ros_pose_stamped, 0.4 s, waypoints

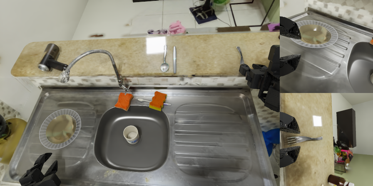R 706 -319 366, 87 -4 -49, -5 -100 0, 30. L 332 510 197, 76 11 -64, -57 -38 -73, 36. Camera 176 1 979, 54 16 -83, 9 -99 -13
right_pose: {position: {x: 0.7059, y: -0.3193, z: 0.3657}, orientation: {x: 0.864, y: -0.021, z: 0.503, w: 0.012}}
right_gripper: {position: 0.0300}
left_pose: {position: {x: 0.3320, y: 0.5098, z: 0.1965}, orientation: {x: -0.766, y: 0.485, z: -0.321, w: 0.274}}
left_gripper: {position: 0.0365}

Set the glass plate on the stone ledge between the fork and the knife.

right_pose: {position: {x: 0.5955, y: -0.3273, z: 0.3895}, orientation: {x: 0.859, y: -0.021, z: 0.512, w: 0.011}}
right_gripper: {position: 0.0302}
left_pose: {position: {x: 0.3540, y: 0.5218, z: 0.1740}, orientation: {x: -0.709, y: 0.545, z: -0.273, w: 0.353}}
left_gripper: {position: 0.0322}
